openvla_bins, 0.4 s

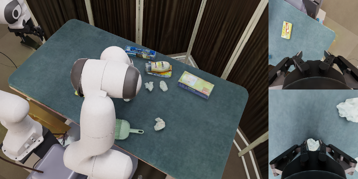R -47 40 1350, -1 54 84, 96 23 -14, 43. L -555 -271 1231, -1 53 85, -100 -1 -1, 85. Camera 1179, 1 -54 -84

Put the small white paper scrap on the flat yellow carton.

128 127 128 128 128 128 0 128 128 128 128 128 128 254
